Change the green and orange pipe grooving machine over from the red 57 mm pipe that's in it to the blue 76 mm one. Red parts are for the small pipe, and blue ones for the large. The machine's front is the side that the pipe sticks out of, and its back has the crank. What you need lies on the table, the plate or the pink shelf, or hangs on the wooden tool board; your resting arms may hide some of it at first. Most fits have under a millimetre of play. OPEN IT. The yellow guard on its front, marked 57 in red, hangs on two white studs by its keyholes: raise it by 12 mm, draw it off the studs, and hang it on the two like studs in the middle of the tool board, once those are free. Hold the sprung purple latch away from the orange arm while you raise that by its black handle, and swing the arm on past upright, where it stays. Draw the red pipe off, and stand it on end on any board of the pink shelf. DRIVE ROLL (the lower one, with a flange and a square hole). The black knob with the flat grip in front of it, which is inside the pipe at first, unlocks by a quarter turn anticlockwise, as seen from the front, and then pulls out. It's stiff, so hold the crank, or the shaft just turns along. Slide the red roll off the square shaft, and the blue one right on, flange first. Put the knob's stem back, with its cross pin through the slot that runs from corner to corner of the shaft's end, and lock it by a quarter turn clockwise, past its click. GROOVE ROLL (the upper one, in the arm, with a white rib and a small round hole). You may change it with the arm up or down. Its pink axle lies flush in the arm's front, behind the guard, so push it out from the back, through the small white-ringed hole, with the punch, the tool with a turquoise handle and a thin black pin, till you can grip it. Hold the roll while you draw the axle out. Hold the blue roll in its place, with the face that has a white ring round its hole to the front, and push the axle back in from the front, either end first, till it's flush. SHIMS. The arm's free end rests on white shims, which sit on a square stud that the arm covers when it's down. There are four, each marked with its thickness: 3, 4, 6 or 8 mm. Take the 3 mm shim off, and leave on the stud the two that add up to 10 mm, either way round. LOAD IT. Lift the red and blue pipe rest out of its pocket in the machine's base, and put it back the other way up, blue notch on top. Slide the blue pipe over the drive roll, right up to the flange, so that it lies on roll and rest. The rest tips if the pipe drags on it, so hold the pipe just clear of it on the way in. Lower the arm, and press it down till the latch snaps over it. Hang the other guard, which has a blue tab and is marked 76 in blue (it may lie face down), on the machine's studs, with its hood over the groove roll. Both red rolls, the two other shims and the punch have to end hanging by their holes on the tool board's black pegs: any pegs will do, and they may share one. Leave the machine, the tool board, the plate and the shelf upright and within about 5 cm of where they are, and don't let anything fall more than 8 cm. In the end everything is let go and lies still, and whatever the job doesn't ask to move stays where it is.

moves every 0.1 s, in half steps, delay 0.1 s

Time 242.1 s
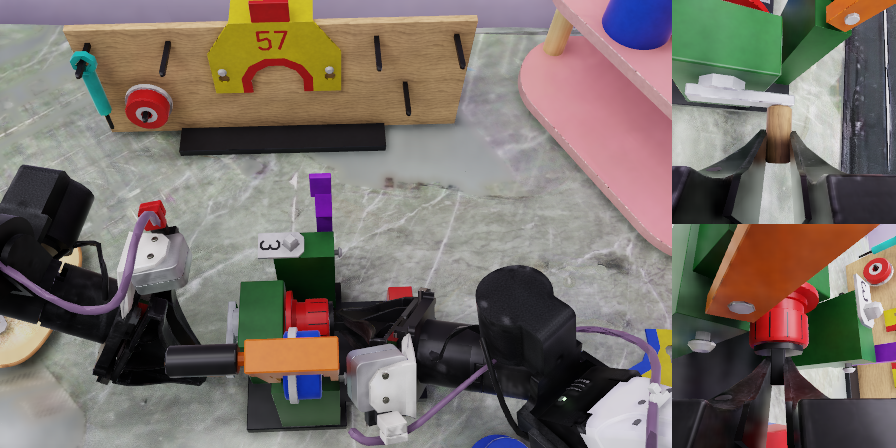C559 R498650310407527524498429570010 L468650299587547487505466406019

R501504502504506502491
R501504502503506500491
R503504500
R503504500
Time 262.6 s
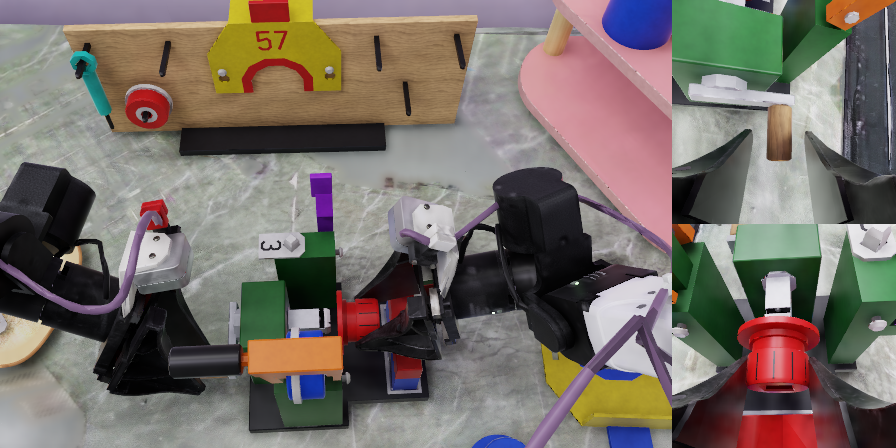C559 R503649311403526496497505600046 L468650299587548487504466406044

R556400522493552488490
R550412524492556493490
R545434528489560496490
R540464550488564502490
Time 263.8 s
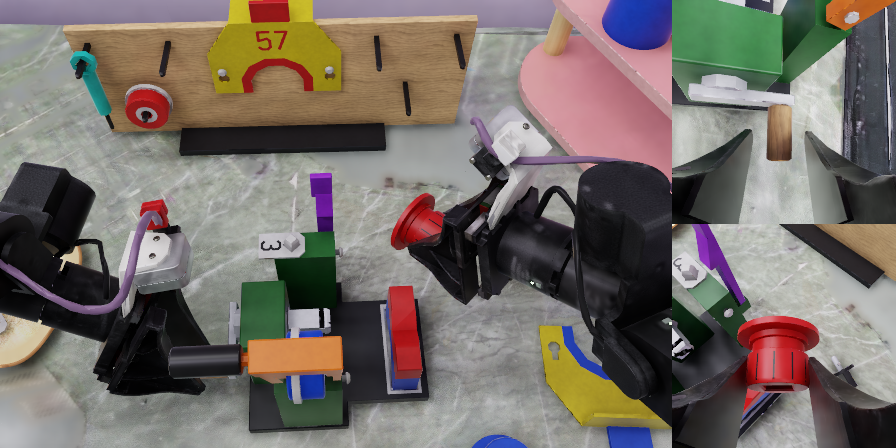C559 R520634330432534565570505571046 L468650299587548487504466406044

R505474599513564500490
R502458604516564500490
R500450605518564501490
R499450604518564501490
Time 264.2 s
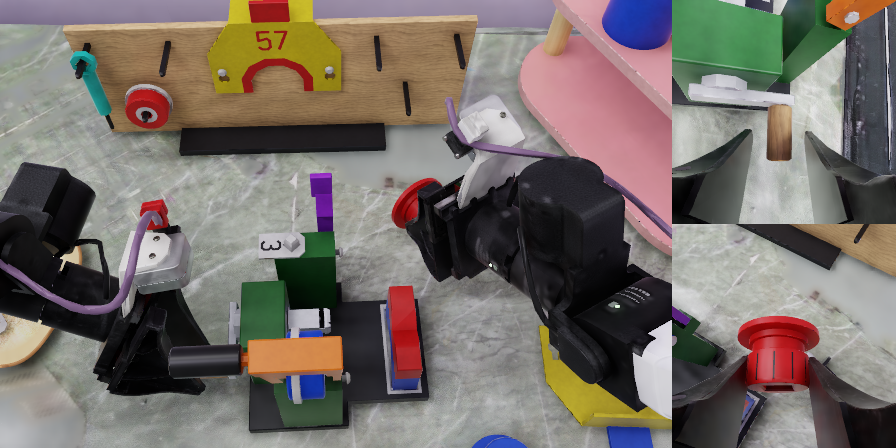C559 R521639340453540579586500552046 L468650299587548487504466406044

R499458598516564497490
R492462599513564500490
R488466597510564500490
R477466593509554505490
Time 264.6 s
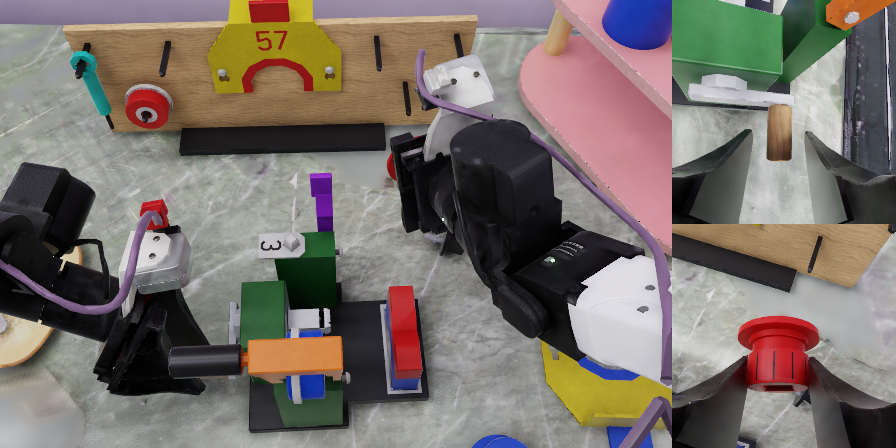C559 R519637352476539589596494529046 L468650299587548487504466406044

R471468582508546509490
R470472568506536511490
R470474555504530512490
R474474547507522512490
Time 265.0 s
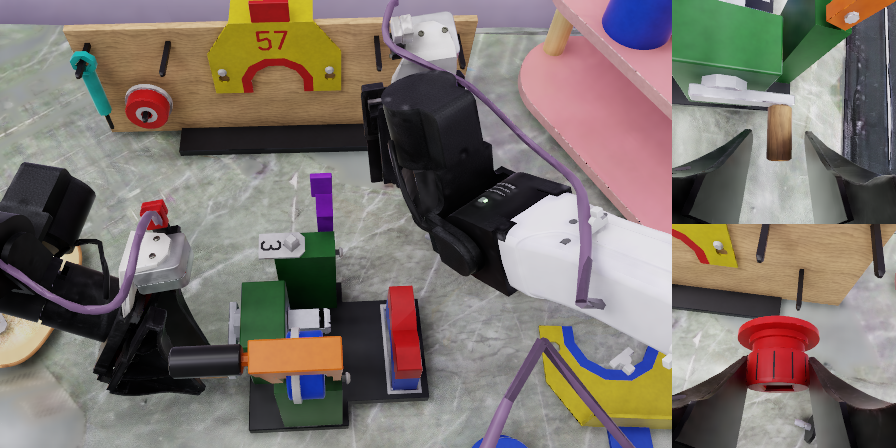C559 R515635364492539592599494512046 L468650299587548487504466406044

R479476540509516511490
R482476535510512510490
R484476534509510508490
R485472535510510510490
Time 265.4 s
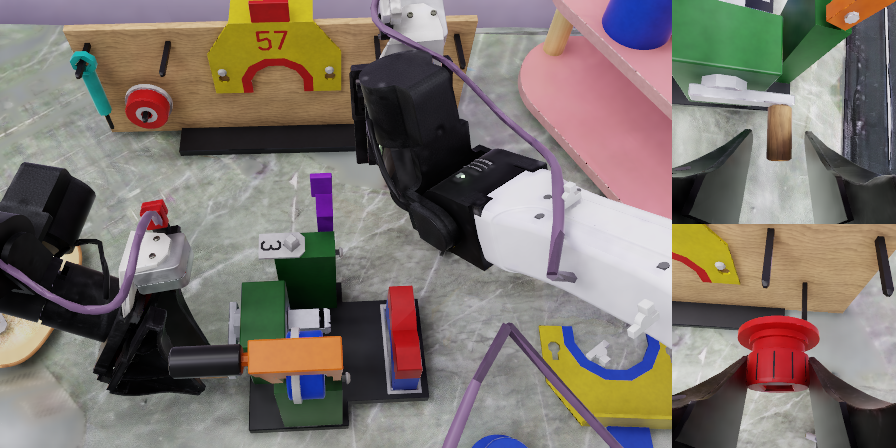C559 R513634368495539592600495508046 L468650299587548487504466406044

R485470535510510510490
R485472535512510508490
R485474533512510508490
R487478528509510508490
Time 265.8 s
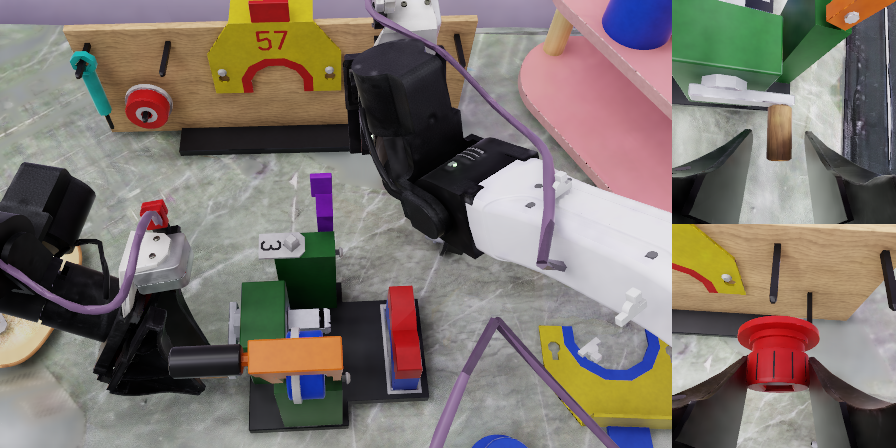C559 R511633370494538592600496508046 L468650299587548487504466406044

R490478523509510508490
R492476522509510508490
R492476519511510507490
R492476519511510507490
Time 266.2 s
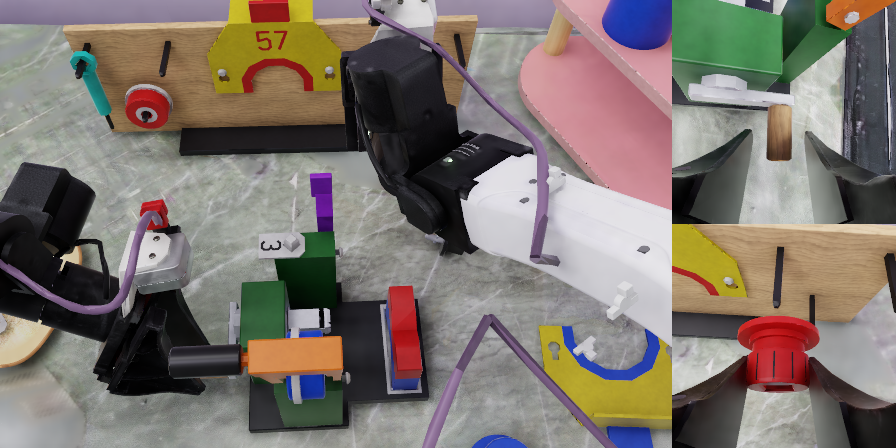C559 R511633371494538592600497508046 L468650299587548487504466406044

R492476519511508507490
R495478519511508507490
R497482513508506507490
R496486508507504505490
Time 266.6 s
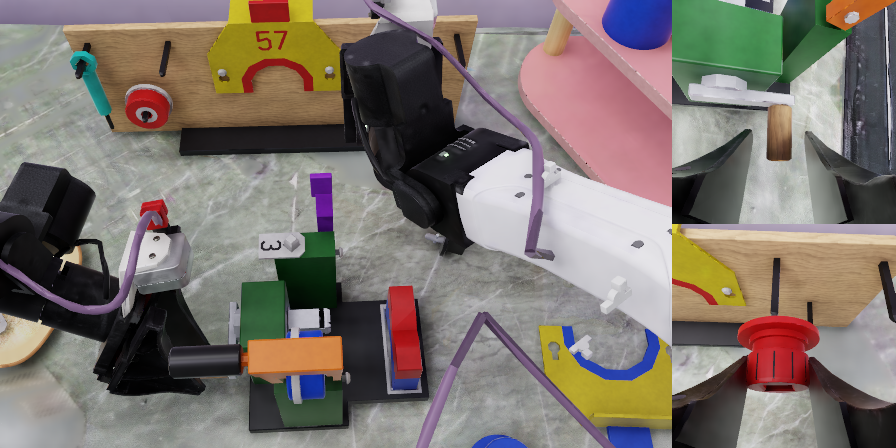C559 R511632373497536593600497504046 L468650299587548487504466406044

R497490505505502503490
R497492503
R496498501
hold
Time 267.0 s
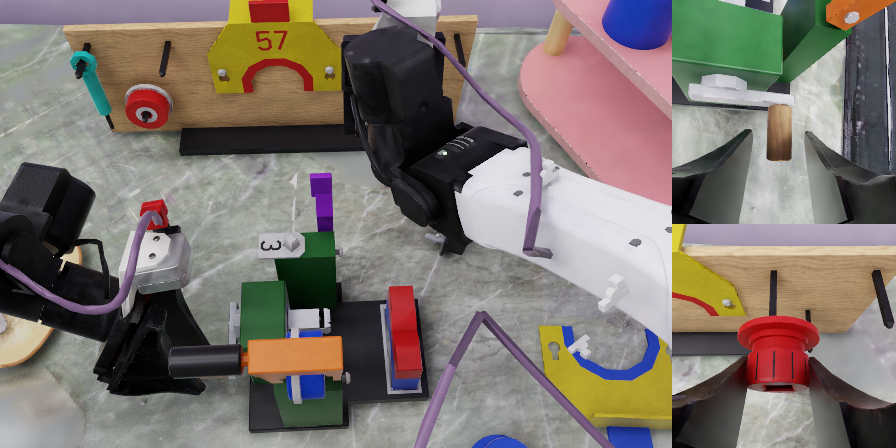C559 R511630374498534594600499502046 L468650299587548487504466406044

R496502498
R497504497
R497502497
R497502497
R497502497
hold
R499502498
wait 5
R494500502
R489498506
R488498507
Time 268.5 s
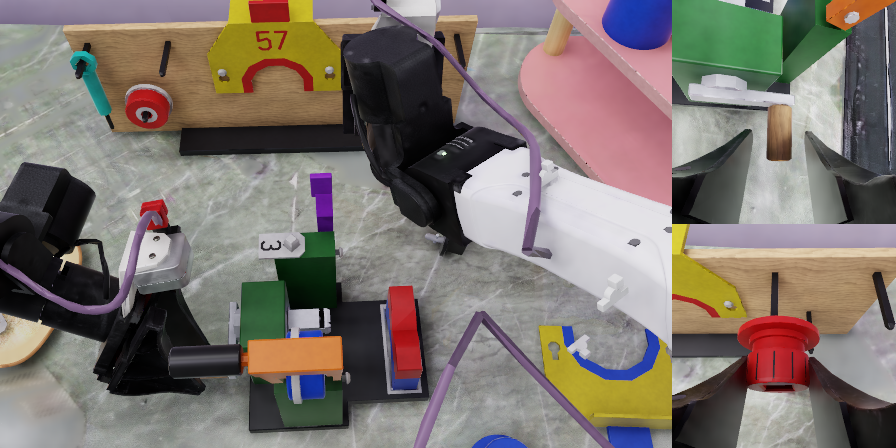C559 R511630374498533594600500502046 L468650299587548487504466406044

R491500505
R497506500
R502508499
R502508499
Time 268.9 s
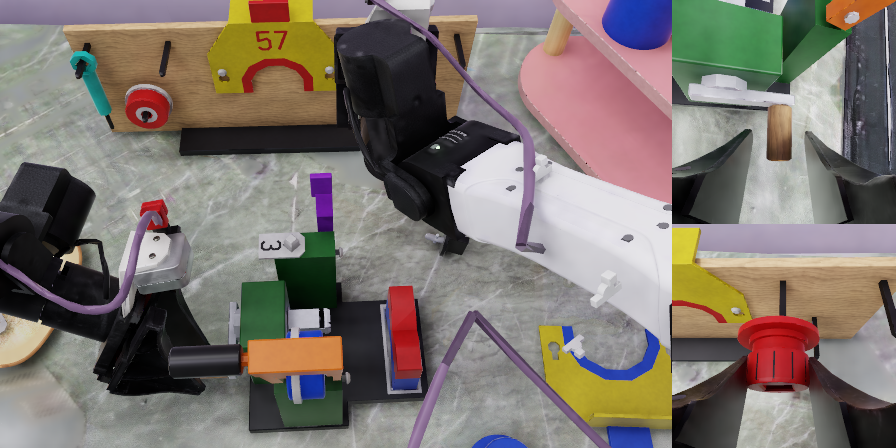C559 R509629375498532595600500503046 L468650299587548487504466406044

R502508499
R502506499
hold
hold
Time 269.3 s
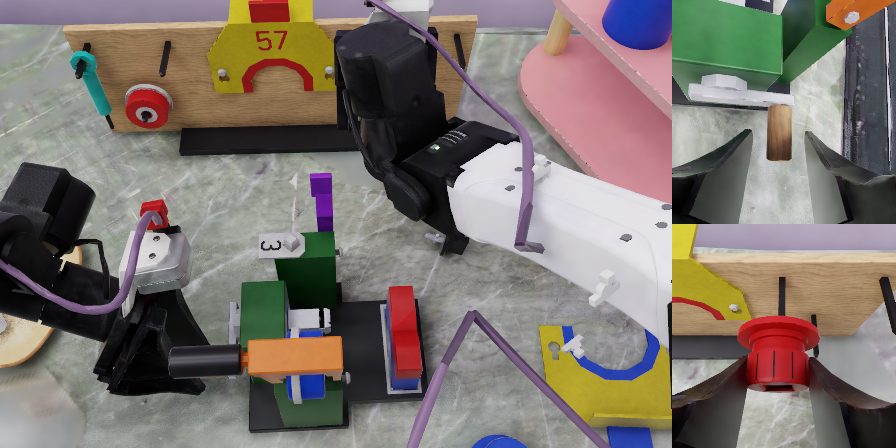C559 R509630375498533594600499503046 L468650299587548487504466406044

hold
hold
R501500504
R502500509
R503500516
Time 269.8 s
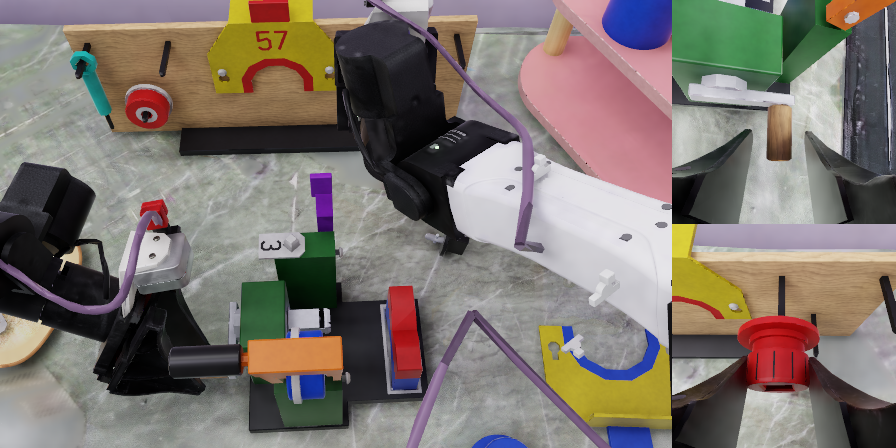C559 R509630375498534594600499503046 L468650299587548487504466406044

R502502519
R504502517
R504504515
R505504519
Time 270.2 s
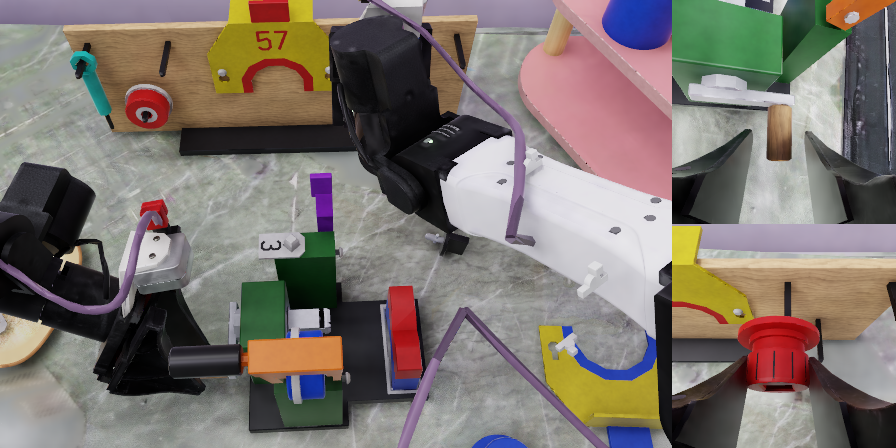C559 R508630377498534594600499503046 L468650299587548487504466406044

R505502519
R506504521
R506502521
R505500519
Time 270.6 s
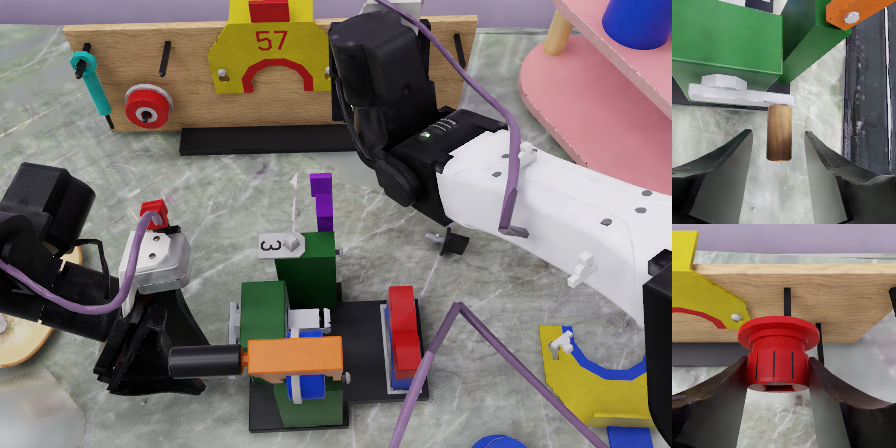C559 R508631379498534594600499502046 L468650299587548487504466406044

R505500522
R505502522
R505502519
R505502519
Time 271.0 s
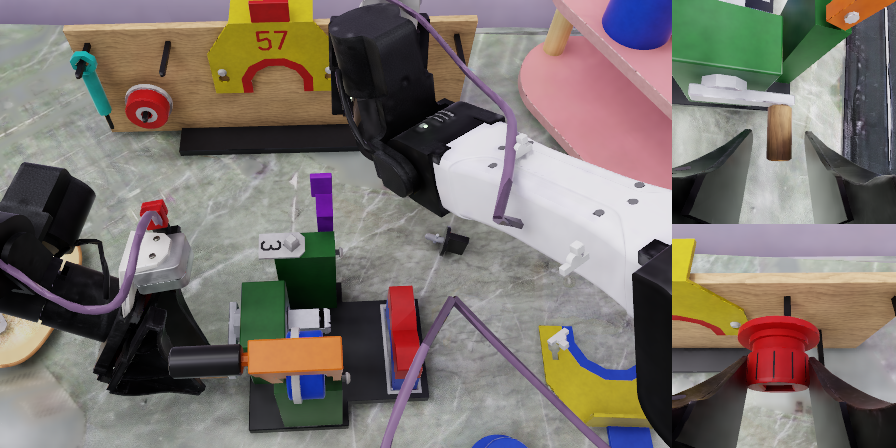C559 R508631381498534594600500502046 L468650299587548487504466406044

R505502519
R505500519
R505500522
R505500522
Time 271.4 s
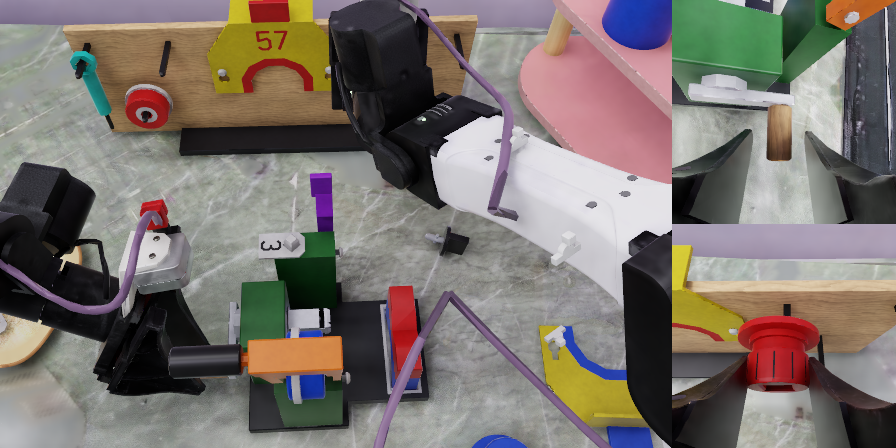C559 R508631383498534594600500502046 L468650299587548487504466406044

R505500519
R504502520
R504502520
R504500520
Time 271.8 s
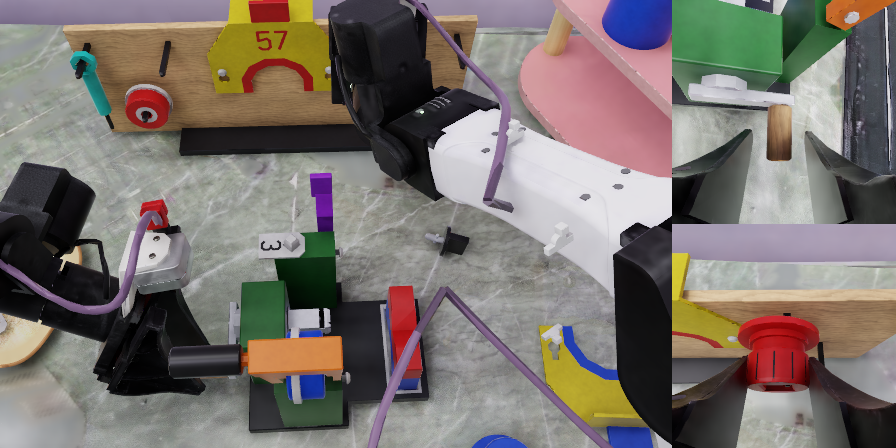C559 R508632385498534594600500502046 L468650299587548487504466406044

R504500515
R505498509
R505498506
R505498506
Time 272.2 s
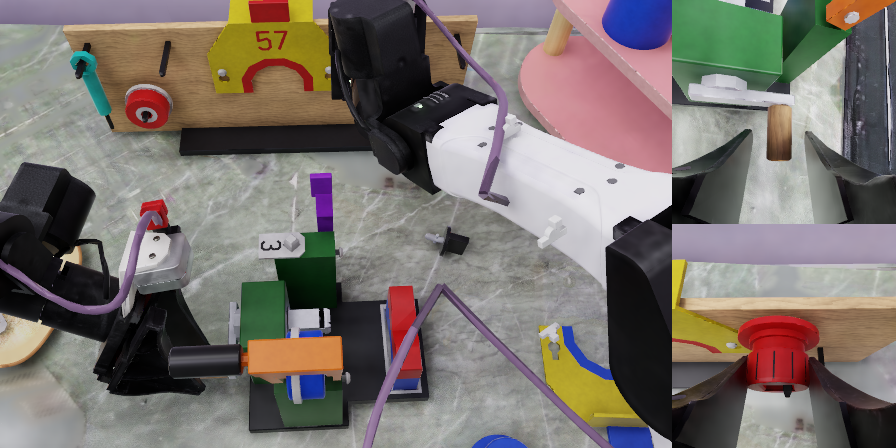C559 R508632387499534594600499502046 L468650299587548487504466406044

R505498506
R504498505
R504498505
R505498503
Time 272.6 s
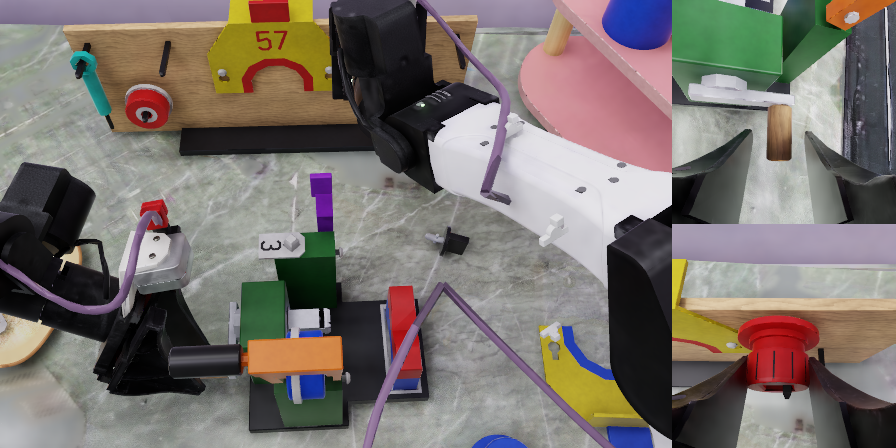C559 R508632387497534594600500503046 L468650299587548487504466406044

R504498502
R504498502
R504496502
R504498502
R504496502
R503498500
R501498502
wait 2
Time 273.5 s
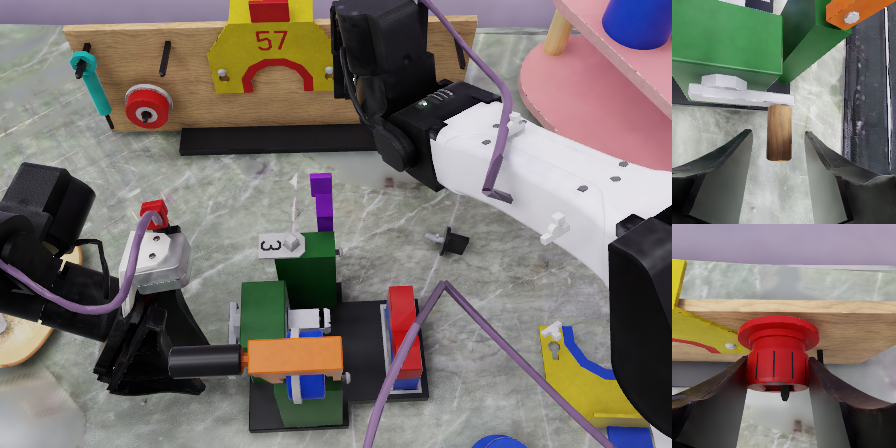C559 R508632388497534594600499504046 L468650299587548487504466406044

hold
hold
hold
R502500499500500500537
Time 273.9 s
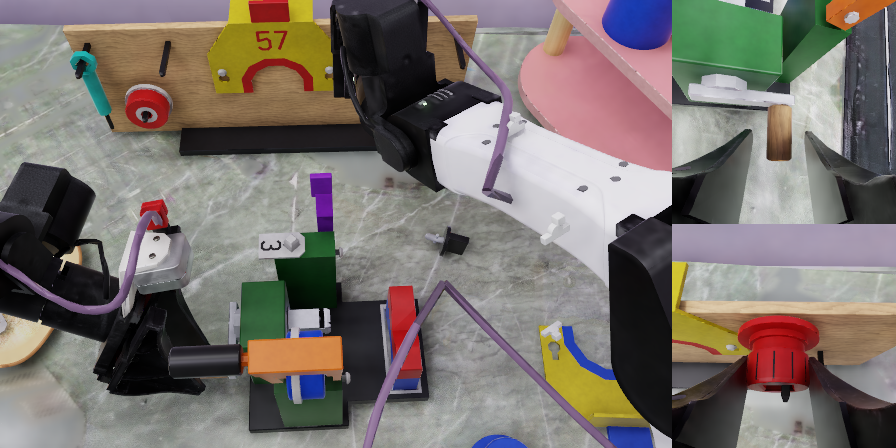C559 R508632388497534594600500504046 L468650299587548487504466406044

R502500499500500500537
R502502499500500500531
R502508496
R503510495
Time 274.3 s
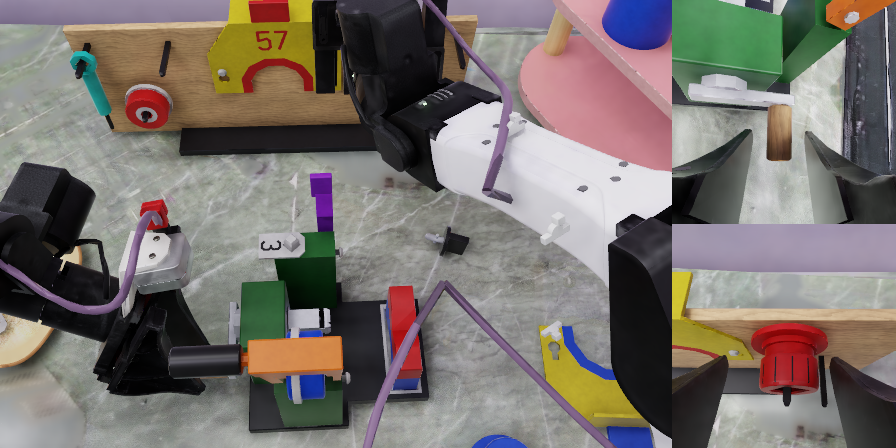C559 R508630388496532595600501503081 L468650299587548487504466406044

R503512495
R503512495
R503512495
R503512495
R500508474494500499500
R497504451494500499500
R509504426485500497500
R518490408480502498500
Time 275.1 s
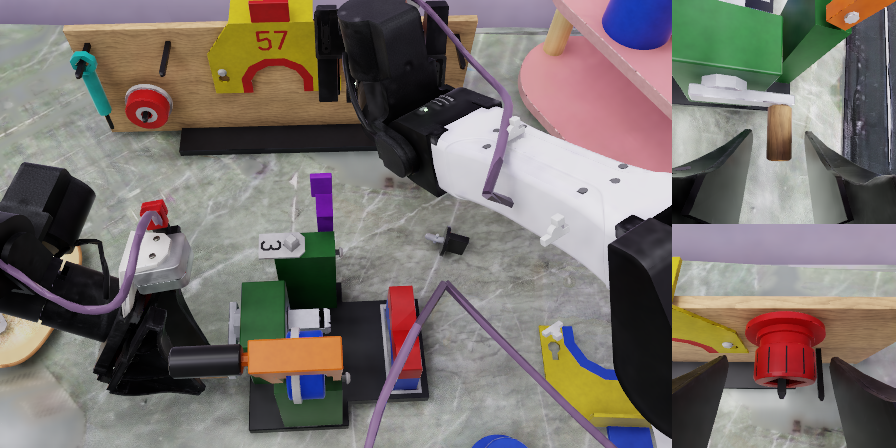C559 R509634386498535594600499503081 L468650299587548487504466406044

R525478403474500503500
R533484401467500506500
R532502412464500506500
R534522408455500505500
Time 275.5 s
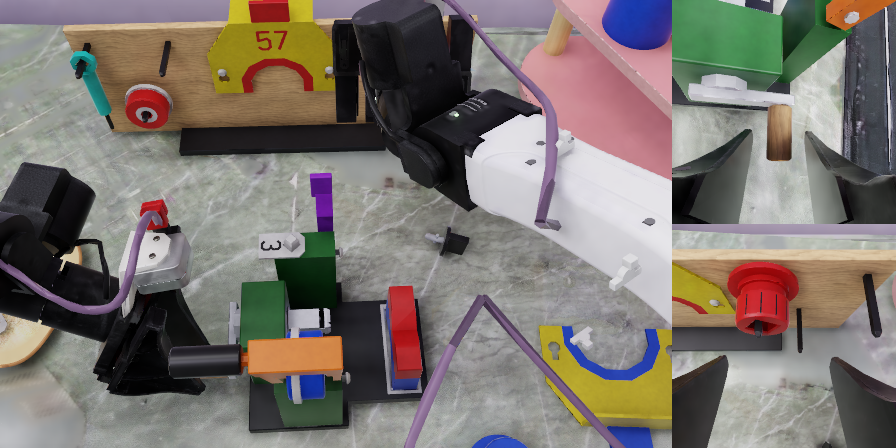C559 R514630375499544590600498502081 L468650299587548487504466406044

R536534401450500505500
R534532411454500504500
R537524406455502505500
R536520401454502506500
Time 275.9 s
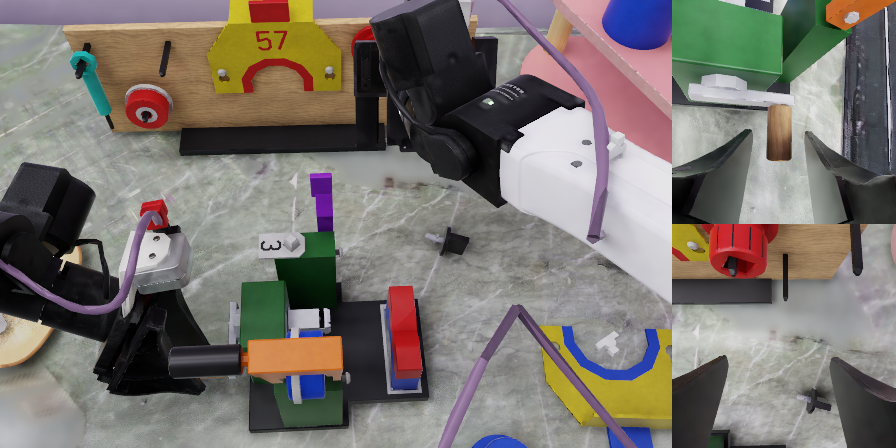C559 R519632365499558581600499502081 L468650299587548487504466406044

R528518411459502507500
R530520406458504505500
R530522401455504505500
R526522407460504504500
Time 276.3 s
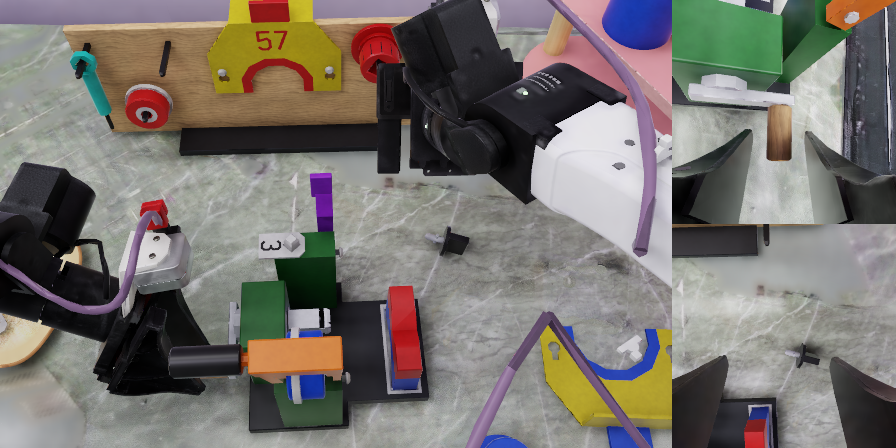C559 R524634355500571570600500501081 L468650299587548487504466406044

R529524402458504505500
R530526396455504505500
R528528401458504505500
R528532395454504504500
